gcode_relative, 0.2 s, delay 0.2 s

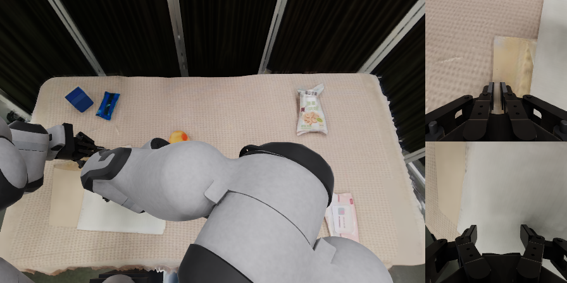R 303 274 41, -21 58 -78, 24 -75 -62, 59. L 465 366 23, 16 -58 -80, -97 -26 -1, 9. Camera 162 -36 873, 37 0 -93, -1 -100 0

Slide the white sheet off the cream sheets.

T1 G91 G1 X1.3 Y38.8 Z-2.2 A0.0 B0.0 C0.0 S60.0
T2 G91 G1 X0.0 Y0.0 Z0.0 A0.0 B0.0 C0.0 S0.1
